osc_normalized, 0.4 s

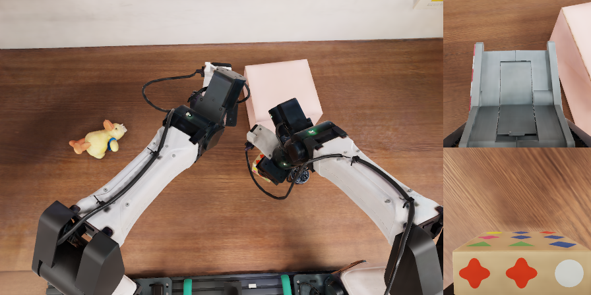R 293 -100 85, 14 25 -96, 77 -63 -5, 55. L 425 25 183, 69 -8 -72, -12 -99 -1, 53. Camera 68 27 788, 37 -1 -93, -4 -100 0

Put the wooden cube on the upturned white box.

[0.240, -0.105, 0.293, 0.002, -0.027, -0.156, 0.70, 0.000, 0.000, 0.000, 0.000, 0.000, 0.000, 0.73]
